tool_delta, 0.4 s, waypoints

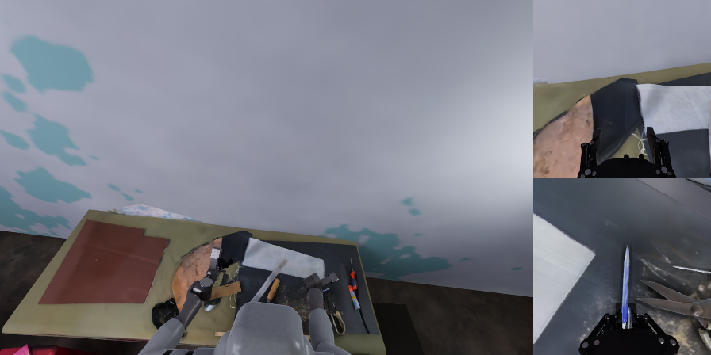R 311 1443 466, 24 97 10, 38 0 -92, 11. L -219 1249 600, 22 50 84, 97 0 -26, 68. Camera 1454, 1 71 70, 100 -1 0

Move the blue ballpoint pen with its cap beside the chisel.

R499500468499500500489 L500500500500500500501
